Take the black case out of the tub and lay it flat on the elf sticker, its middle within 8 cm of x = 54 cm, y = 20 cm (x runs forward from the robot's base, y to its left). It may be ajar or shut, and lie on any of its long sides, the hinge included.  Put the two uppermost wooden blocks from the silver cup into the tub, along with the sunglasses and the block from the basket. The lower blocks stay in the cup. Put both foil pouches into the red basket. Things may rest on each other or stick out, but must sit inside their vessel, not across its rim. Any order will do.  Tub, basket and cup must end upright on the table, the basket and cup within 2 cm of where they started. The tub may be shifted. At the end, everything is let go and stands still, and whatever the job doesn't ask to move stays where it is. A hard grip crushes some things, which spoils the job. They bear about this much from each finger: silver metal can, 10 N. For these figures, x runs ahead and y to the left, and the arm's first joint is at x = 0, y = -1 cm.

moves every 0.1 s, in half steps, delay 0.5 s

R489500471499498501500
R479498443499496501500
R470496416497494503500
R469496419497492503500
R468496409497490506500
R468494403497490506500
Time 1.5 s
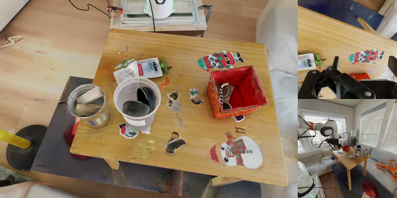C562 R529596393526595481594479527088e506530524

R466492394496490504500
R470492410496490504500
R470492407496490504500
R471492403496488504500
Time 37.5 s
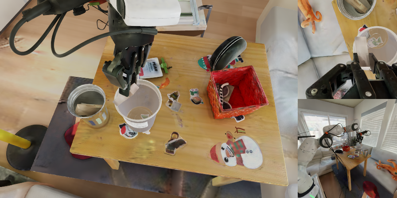C562 R488586301488595472549530581025e509557434

R516514490495538469490
R514538492496532473490
R510566496499522482490
R507584499502514487490
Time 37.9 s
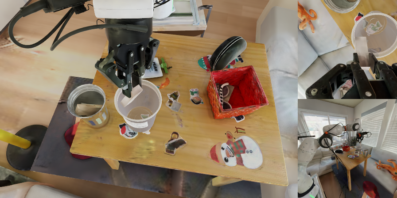C562 R491585299499595468571523567025e507557434

R506594503503508492490
R507566504502504496490
R508560506
R511552506
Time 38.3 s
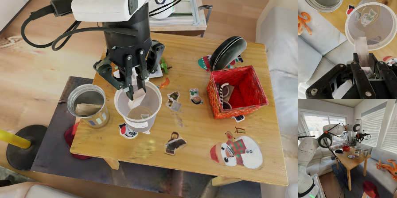C562 R492589298506594466583514554025e506555435

R510552507499502499490
R510548507
R508542506
R508530503499500499490
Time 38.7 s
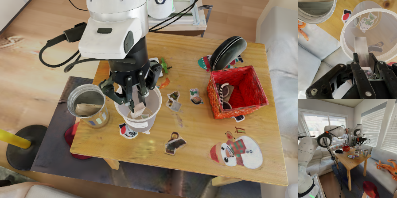C562 R492602297508595468585510552025e507554436

R508522503
R508516500
R508512500
R508512500
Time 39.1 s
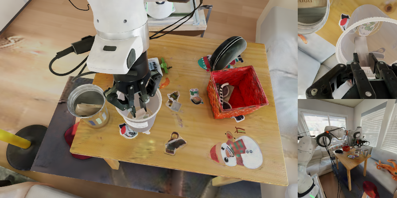C562 R492611298507595469586510551025e507553437

R508508500
R508506500
R508506500
R507504499
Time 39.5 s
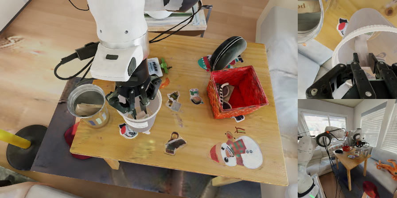C562 R492615299508595470586509550025e507553437

R507500499
R509498497497496500514
R509496497497496500508
R507494496497496500508
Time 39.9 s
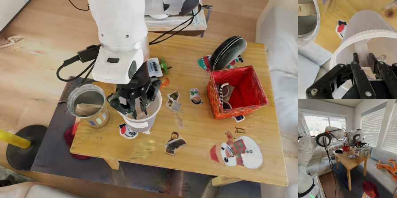C562 R492617299508595470586509550025e508553437

R507496496
R504502499
hold
hold
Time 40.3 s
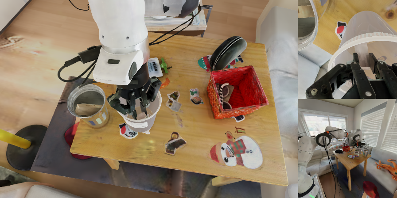C562 R492618299508595470586509550031e508552438

R496498498
R497498500
hold
hold
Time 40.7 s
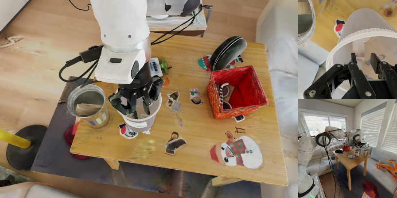C562 R493617299508595469586509551032e508552438

hold
hold
hold
R497456503
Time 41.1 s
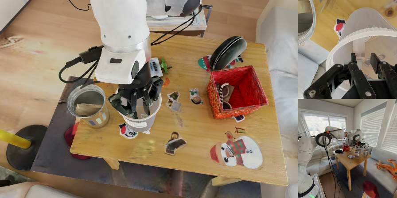C562 R493617299508595469585509551032e508552438

R496412504
R489398505500512497500
R481400507503522494500
R470432509506538492500
R463462508509548489500
R462482506509556486500
R462488506509558486500
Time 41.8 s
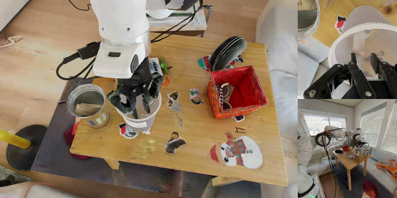C562 R493609299509594467585510551032e507551439

R464488506507558485500
R467484506507558485500
R469482508508560482500
R469480508508560482500
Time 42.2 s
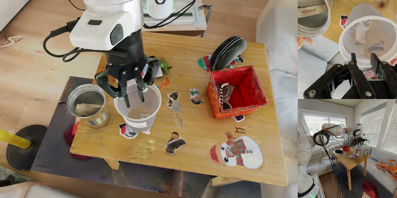C562 R488600301507594467594505535032e506549441

R469480508508558482500
R467482506506558483500
R466486505506558483500
R465492503508558482500
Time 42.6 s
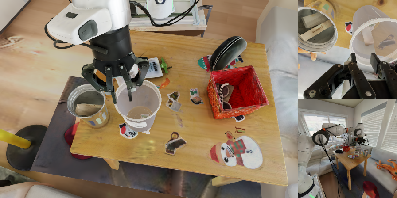C562 R483599302505594467599499511032e505549441

R463496502508558482500
R459498498508558482500
R453504495506560483500
R451508489506560483500
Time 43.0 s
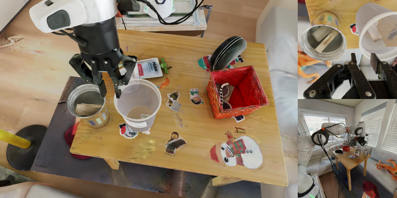C562 R475596304503594467598490480032e504549441

R454512489506556486500
R459512486506548486500
R469510485506542489500
R483508485506530492500
